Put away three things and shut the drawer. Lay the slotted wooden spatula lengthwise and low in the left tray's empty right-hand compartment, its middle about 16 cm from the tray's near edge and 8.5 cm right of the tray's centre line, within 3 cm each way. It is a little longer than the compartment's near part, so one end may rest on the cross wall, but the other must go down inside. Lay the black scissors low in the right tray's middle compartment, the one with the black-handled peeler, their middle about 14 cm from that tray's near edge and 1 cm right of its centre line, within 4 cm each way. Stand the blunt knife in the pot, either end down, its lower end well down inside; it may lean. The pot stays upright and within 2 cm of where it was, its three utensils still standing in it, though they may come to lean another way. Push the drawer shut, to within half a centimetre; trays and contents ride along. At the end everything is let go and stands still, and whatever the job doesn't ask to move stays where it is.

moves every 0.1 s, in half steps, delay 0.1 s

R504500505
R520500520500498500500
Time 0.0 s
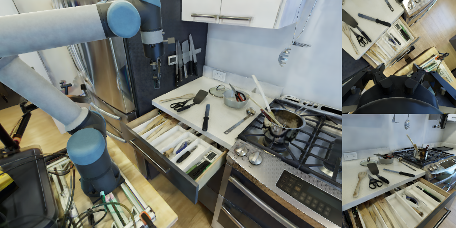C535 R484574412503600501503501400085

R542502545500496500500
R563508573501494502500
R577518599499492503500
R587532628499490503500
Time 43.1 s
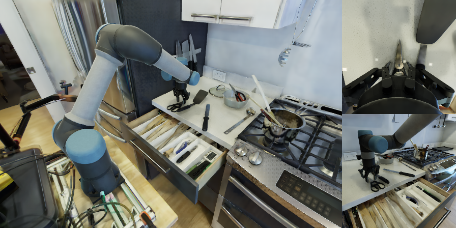C535 R512657510500600500575500434044

R500500500500500500460
R500500500500500500471
R500500500500500500471
R500500500500500500471
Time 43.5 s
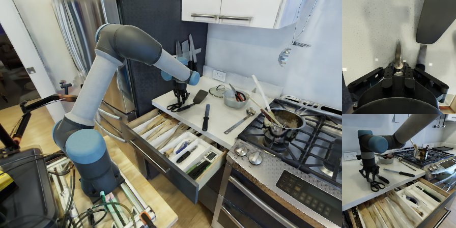C535 R512657510500600500575500434029

hold
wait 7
R477470482
R453442464
R452416440508498503490
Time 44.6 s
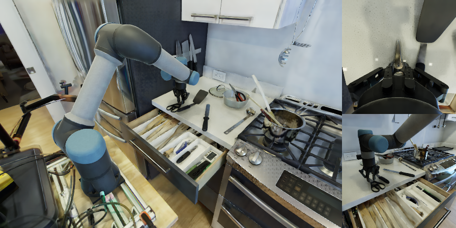C535 R509653507500600500575500434021

R470414432516498506479
R495412424527498512489
R506412421532498514500
R510442448522500510500
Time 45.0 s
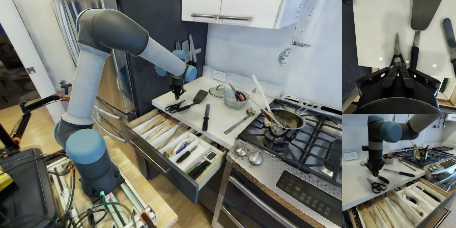C535 R506638495493599514576514436002

R505472476510500502500
hold
hold
hold
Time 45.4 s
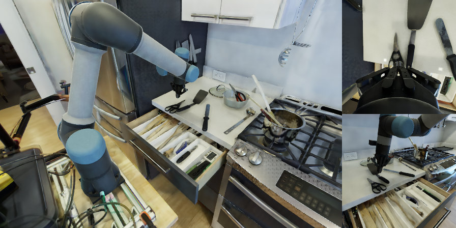C535 R506635492492598518576517437002

hold
R499498498500500500540
R499500498500500500540
R499500498500500500540
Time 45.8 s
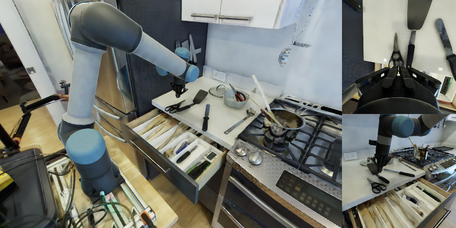C535 R506634492492598518576517437017

R500500500500500500530
R500500500500500500516
hold
hold
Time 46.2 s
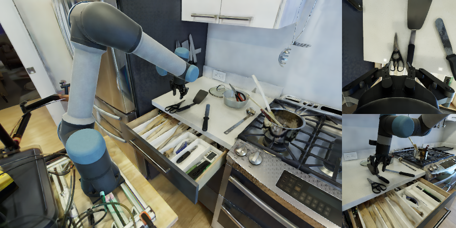C535 R506634492492598518576517437046

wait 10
R494532516489498496500
R480592544468496488500
R472616554461496482500
R479578536475498487500
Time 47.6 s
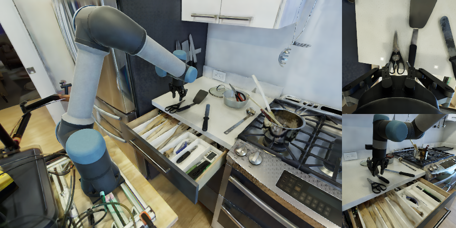C535 R503647498498600503578503437046

R491524510492498497500
hold
hold
hold
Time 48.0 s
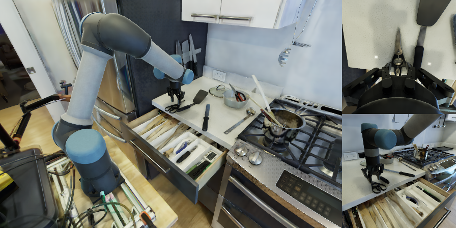C535 R502650499500600500578500438046

hold
R504504509
R510508517
R509508516
R508508514
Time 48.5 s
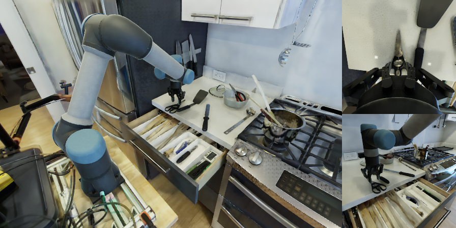C535 R504650501500600500578500437046

R506506515
R510506517
R506506515
R508506512500498500500
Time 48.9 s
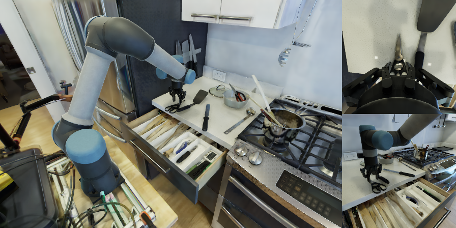C535 R506651503500600500578500437046

R506508513
R506506513
R505506511
R504506509
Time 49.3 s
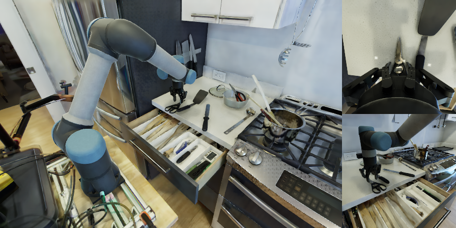C535 R507652506500600500579500438046

R503508507
R503508507
R502506505
R502506505
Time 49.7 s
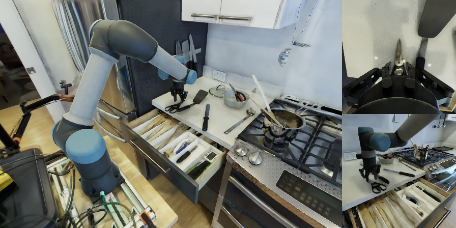C535 R508653507500600500579500438046

R500504504
R500506504
R499506503
R498506501
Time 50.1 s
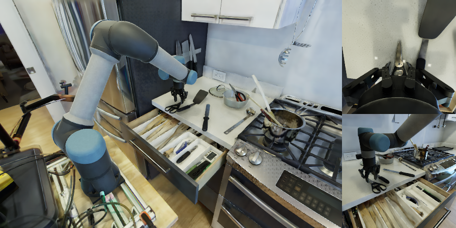C535 R508654507500600500579500438046

R498506501
R499506503
R499508503
R498506501
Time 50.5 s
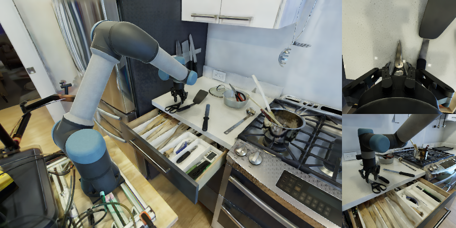C535 R508655507500600500579500438046

R498506501
R498506501
R498508501
R498508501
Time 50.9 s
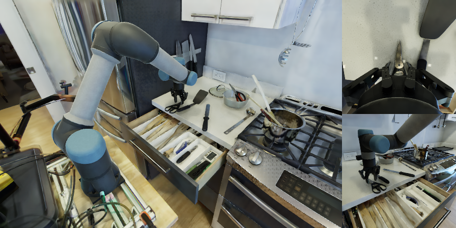C535 R508656507500600500579500438046

R498506501
R498504501
hold
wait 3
R500502500500498500460
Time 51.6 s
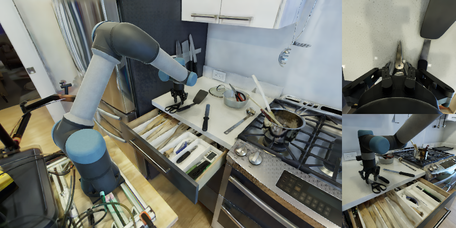C535 R508657508500600500579500438046

R500500500500498500460
R500500500500498500460
R499500498500500500472
R500500500500500500472
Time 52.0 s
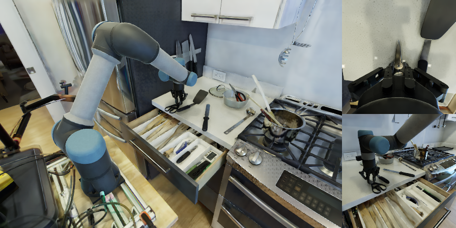C535 R508657508500600500579500439028

R500500500500500500472
hold
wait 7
R496462486503500501490
R492424473505500502490
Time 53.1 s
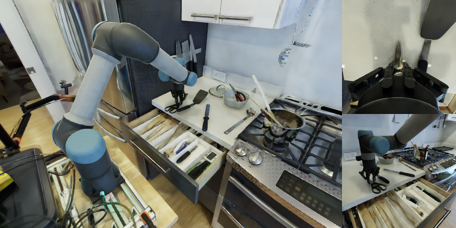C535 R508656507500600500579500439028

R497406444517502508490
R507418427525502511481
R514426413532502514490
R517426414534502513500
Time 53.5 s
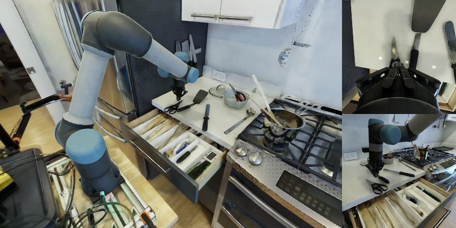C535 R508641495493599513578513439002

R511450447524502509500
R507476477511502504500
R503494503
R504496500
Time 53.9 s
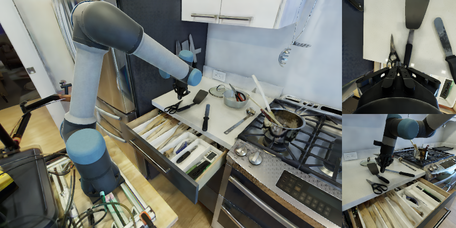C535 R509636488489597522577523440002

R505494502
R505494502
R503496501
hold
R503498501502500499540
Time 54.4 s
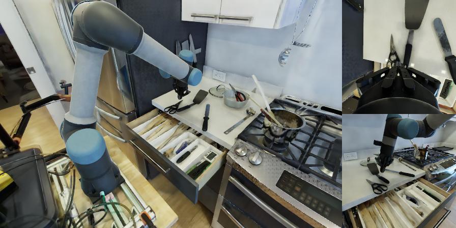C535 R509635488489597522577523440002

R501498502500500500540
R500498500500500500540
R499500498500500500530
R500500500500500500517
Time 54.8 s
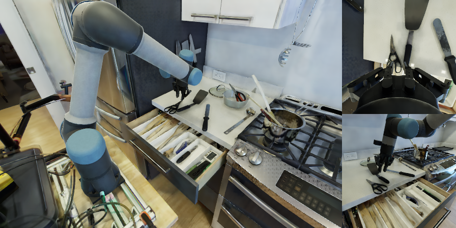C535 R509635488489597523577523440042

hold
hold
hold
hold
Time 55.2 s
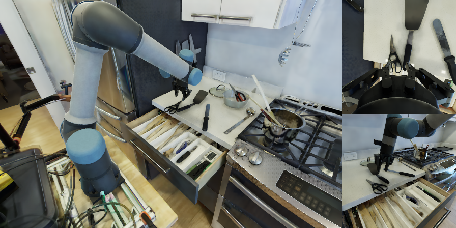C535 R509635489489597523577523440047

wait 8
R490520511491496495500
R465562535475490487500
R445596557458484479500
R446588557462484479500
R472546530479490487500
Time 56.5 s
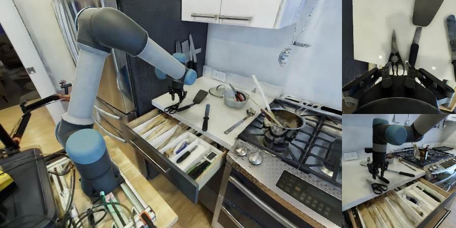C535 R502648496498600502583503444047

R492512508496498495500
hold
hold
hold
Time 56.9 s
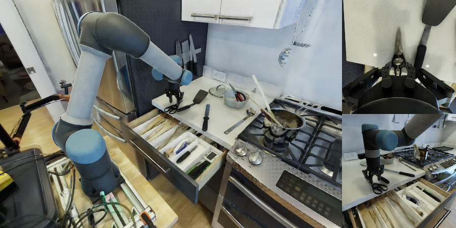C535 R500650497500600500583500445047

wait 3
R506500508
R509504516
R509506516
R506508515
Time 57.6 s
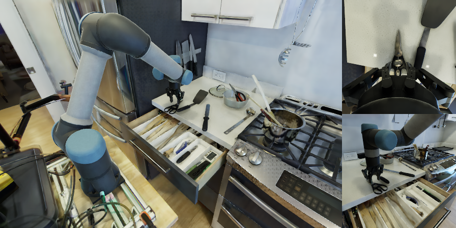C535 R502650499500600501583500444047

R506508515498498501500
R507508516
R506508515
R506510513
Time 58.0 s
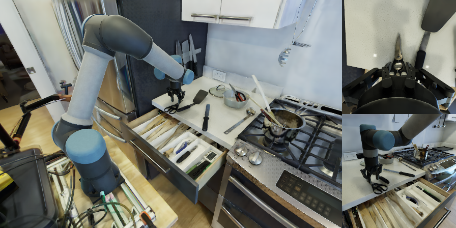C535 R503651502500600500584500445047

R505510511
R505508511
R502508510
R502508510
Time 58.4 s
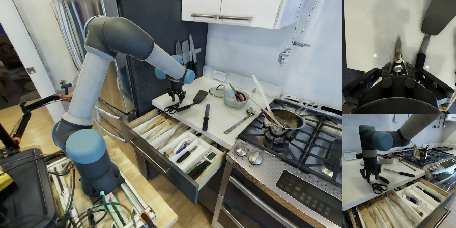C535 R505652504500600500584500445047

R501510508
R503508507
R501508508
R501508506
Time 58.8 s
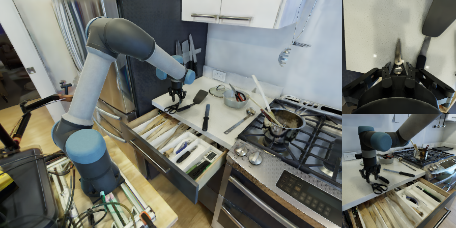C535 R505652505500600500584500445047

R501508506
R500508504
R500508504
R499510503
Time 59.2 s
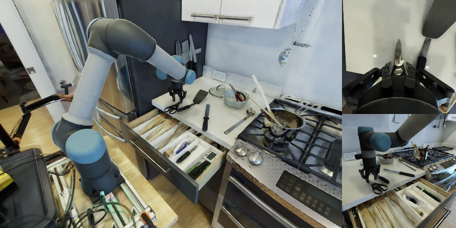C535 R505653506500600500584500445047

R499510503
R500510504
R502508504
R502508504
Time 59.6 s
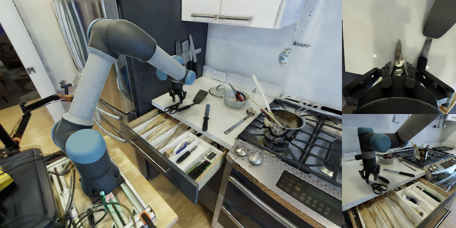C535 R506654506500600500584500445047

R501508502
R500510504
R500510504
R499508503
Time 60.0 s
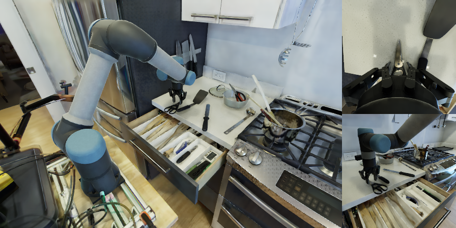C535 R506655506500600500584500445047

R501506502
R500504500
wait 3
R500504500
R500504500
R500506500
R500506500
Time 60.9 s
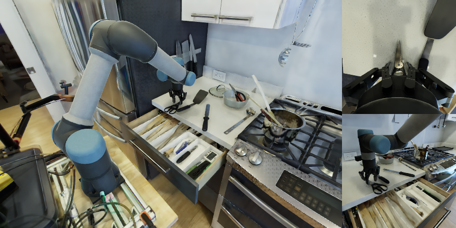C535 R506656506500600500584500445047

R500506500
R500506500
R500506500
R500508500
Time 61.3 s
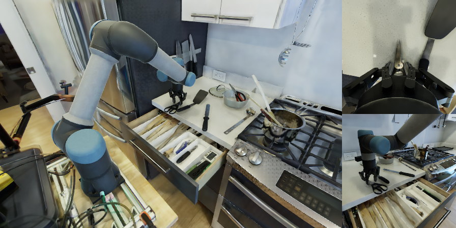C535 R506657506500600500584500445047

R500506500
R500506500
R497506499
R497508499
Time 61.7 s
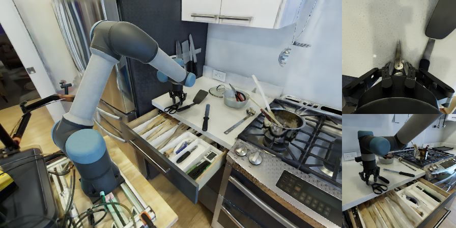C535 R506657506500600500584500445047

R497508499
R499508498
R499508498
R499508498
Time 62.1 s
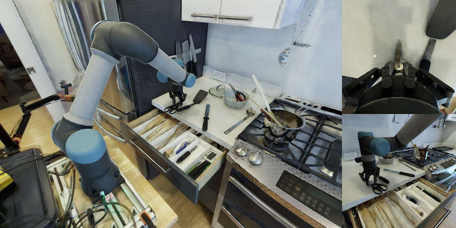C535 R506658507500600500584500445047

R499508498
R500500500
hold
hold
hold
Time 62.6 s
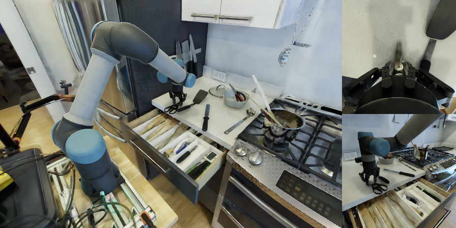C535 R506658507500600500584500445047

hold
R499500498
R498496496
R498496496
R498496496
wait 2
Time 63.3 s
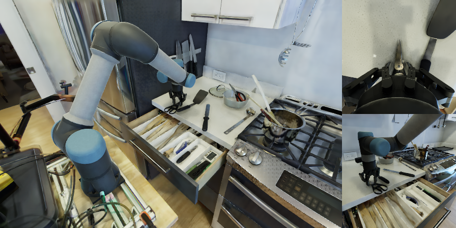C535 R506658506500600500584500445047

R500496500
R500496500
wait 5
R500498500
R500496500
hold
hold
hold
hold
R500500500502498499460
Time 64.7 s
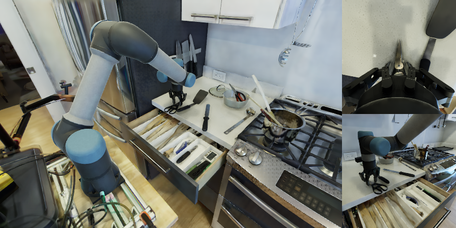C535 R506658506500600500584500445047

R500500500502498499460
R500500500500498500460
R501500502500500500470
R501500502500500500469
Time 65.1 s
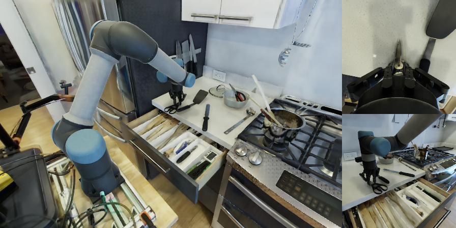C535 R506657506500600500584500446031

R500502500500500500469
hold
hold
hold
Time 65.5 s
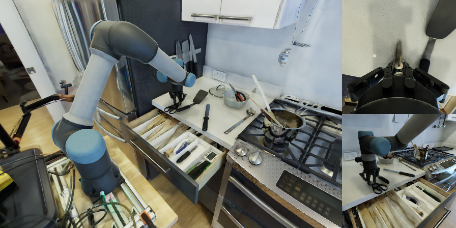C535 R506657506500600500584500446031

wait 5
R500494500
R500484500
R500464500
R501446502
R501456502
R501476502
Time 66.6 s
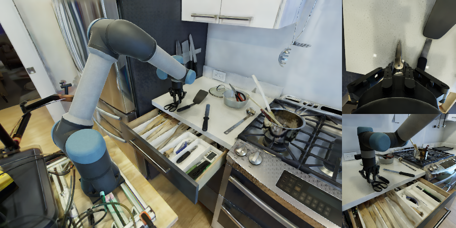C535 R506651506500600499584500446031

R501492502
R501492502
R500494500
hold
